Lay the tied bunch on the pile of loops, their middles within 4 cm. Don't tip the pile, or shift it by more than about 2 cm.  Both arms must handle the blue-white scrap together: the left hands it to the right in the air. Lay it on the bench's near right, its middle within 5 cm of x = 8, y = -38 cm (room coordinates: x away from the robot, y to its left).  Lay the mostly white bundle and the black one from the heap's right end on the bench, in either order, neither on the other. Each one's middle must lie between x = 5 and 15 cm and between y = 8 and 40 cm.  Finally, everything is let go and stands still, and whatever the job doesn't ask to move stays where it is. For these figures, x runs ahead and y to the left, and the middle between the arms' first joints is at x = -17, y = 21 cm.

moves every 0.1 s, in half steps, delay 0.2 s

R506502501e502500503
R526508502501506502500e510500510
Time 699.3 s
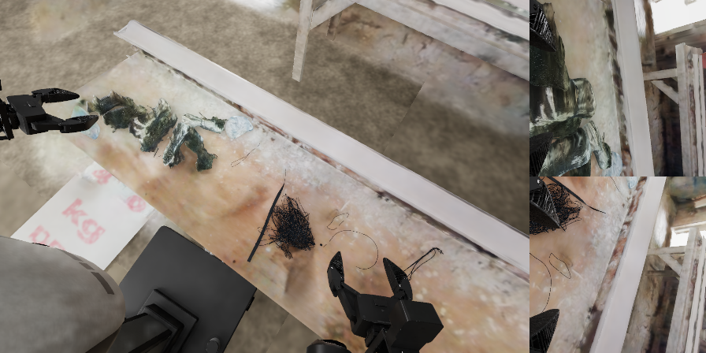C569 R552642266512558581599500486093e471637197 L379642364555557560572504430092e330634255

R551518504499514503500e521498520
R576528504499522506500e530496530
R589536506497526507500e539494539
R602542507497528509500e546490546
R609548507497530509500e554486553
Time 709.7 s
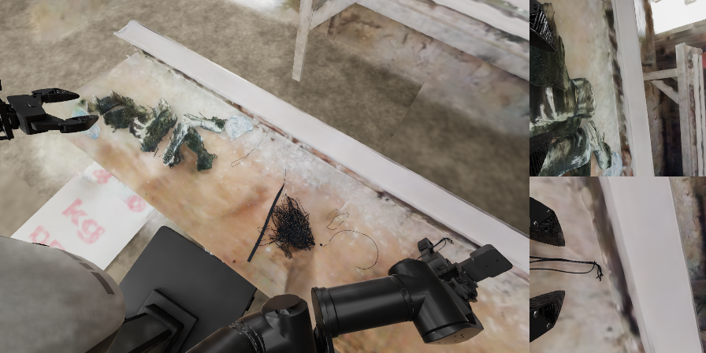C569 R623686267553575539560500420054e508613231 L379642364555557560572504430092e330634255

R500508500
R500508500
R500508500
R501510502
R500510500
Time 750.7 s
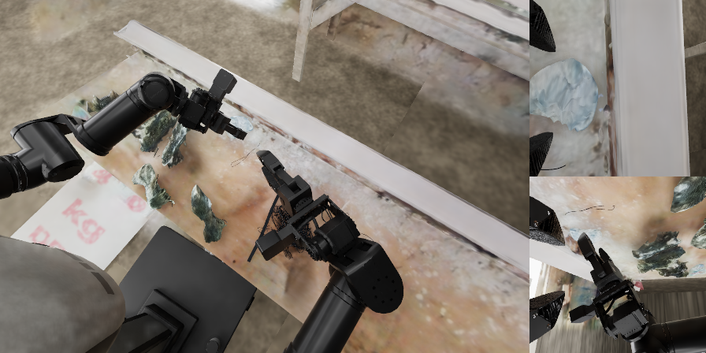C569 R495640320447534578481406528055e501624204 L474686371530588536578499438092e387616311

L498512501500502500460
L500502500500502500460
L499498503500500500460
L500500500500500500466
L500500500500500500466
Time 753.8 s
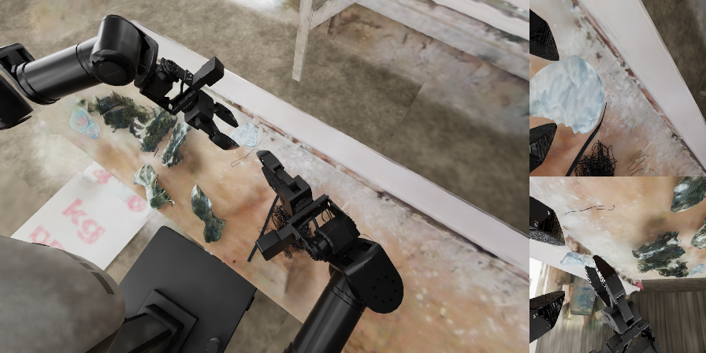C569 R495640320447534578481406528055e501624204 L481657344562577487505479402074e367597332

L509474464499534491490
L509474464496534491490
L505486482498518494490
hold
hold
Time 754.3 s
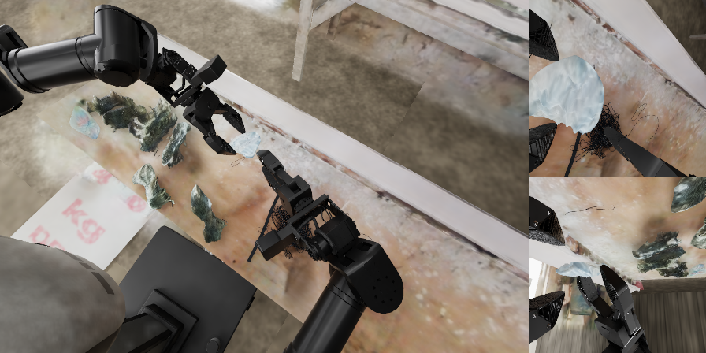C569 R495640320447534578481406528055e501624204 L484650334562571466475477406074e367591335

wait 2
R487512526e490508521
R458528573e471522556
R443526586e466522567
R462508548e481512535
R492498513
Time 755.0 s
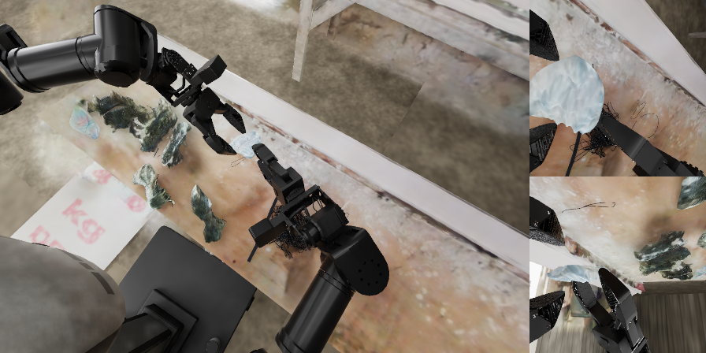C569 R491644329447535578480406529055e499626209 L484650334562571466474477406074e367590335

R504500502
hold
hold
R502502499500500500460
R502502499500500500460
R502500499500500500460
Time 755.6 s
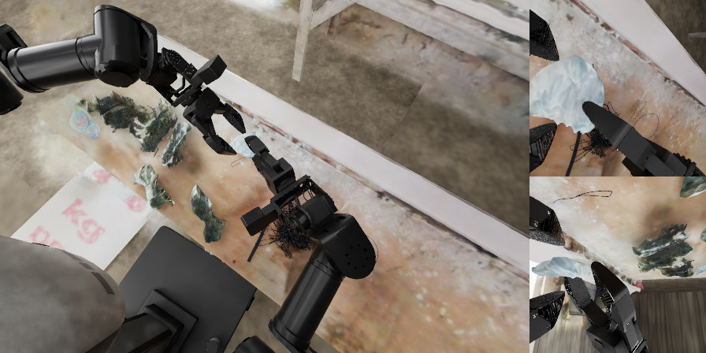C569 R488644333447534578481406528051e497627214 L484650334562571466474477406074e367590335

R502500499500500500472
R500498500500500500484
R497490502503500501488 L499504498499500503473
R497490502503500501488 L499504498499500503472
R497492502503500501489 L499504498501500502472
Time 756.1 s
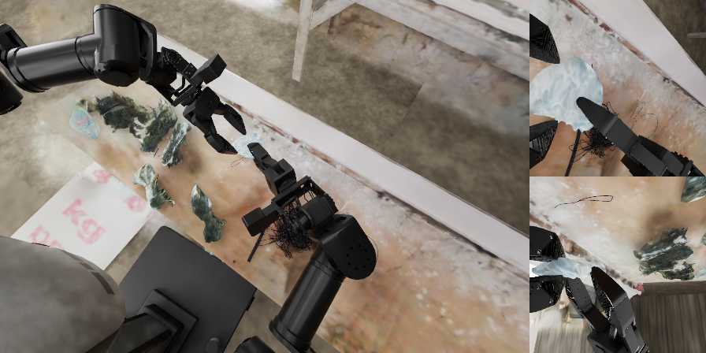C569 R488646332447535577480406529012e497627213 L484649334562571466474478406068e367590335

R496494501 L499506498
R496494501 L499506498
R495494503 L497506499
R495494503 L497506499
R495494503 L497506499
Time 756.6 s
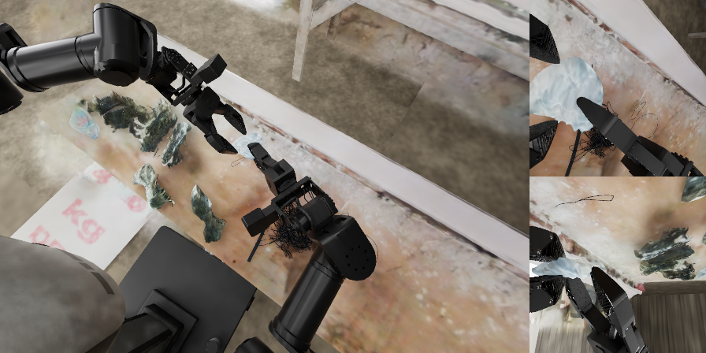C569 R488645332448535578480406529012e496627213 L484649334562571466474478406068e367590335

R497494502 L499506498
R497494502 L499506498
R497494502 L499506498
R497494502 L499506498498500501525
R497494502 L499506498498500501525
R497494502 L499506498498500501521
L498504494498502501510
R503510498
R503510498 L501498502
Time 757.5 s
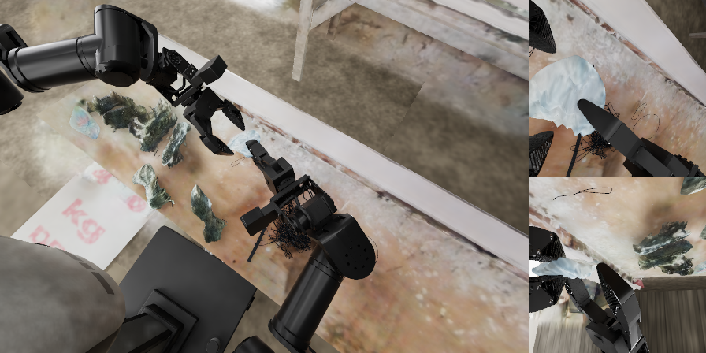C569 R487643333447533578481406527012e496627213 L484650334561571465474477406092e367590335

R503508498 L502496503
R502506499 L501496502
R502504499 L491462516
L482428530
L474410550
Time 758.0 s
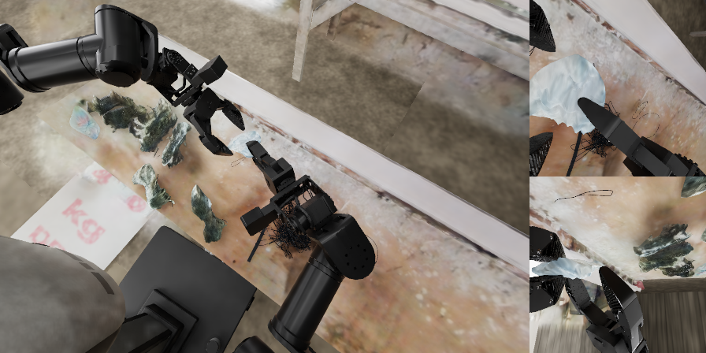C569 R488644333447534578481406528012e496627213 L483649334561571465474477406092e367589336

L467416554
L478454535
L491486516
L496504501
L497502499
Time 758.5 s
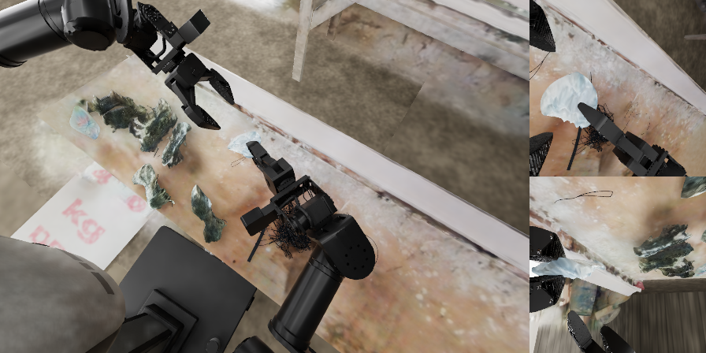C569 R488644333447534578481406528012e496627213 L478633343562571465473477406092e363581339

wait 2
R502500499499502503490e499500496
R509502496500506507490e497502485
R519504489501512512490e496504469
R532504483501520519490e492506452
R543510475501526523490e490504439
R557516466500530524490e488502426
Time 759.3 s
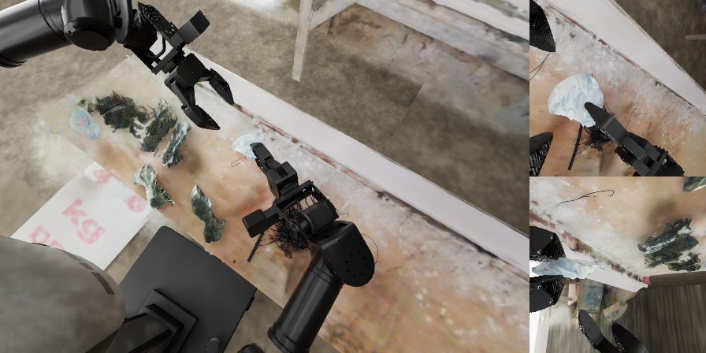C569 R491645332451530582489405529012e496627209 L478633343561571465474477406092e363581339

R571522456499536527490e485496415
R585526447499542527490e484490406
R593536434498546526490e482482400
R601538421497548524490e483472398
R607546405495550521490e485460396
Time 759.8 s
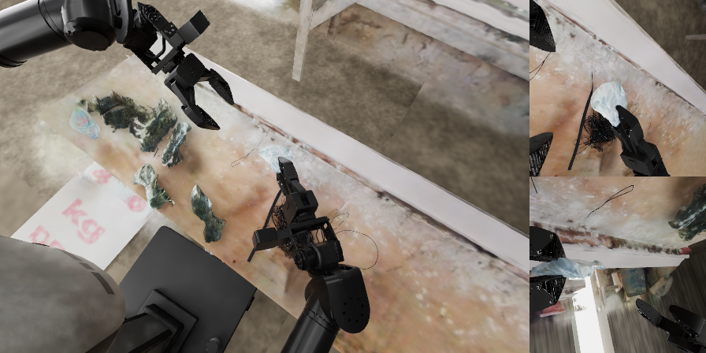C569 R514649321479519596525406524012e492625187 L478633343561571465474477406092e363581339

R609550391492554517490e486450398
R606554379490554514490e486440403
R598556367487550509490e492432411
R591556357483550504490e497426422
R580554352483548500490e500422430
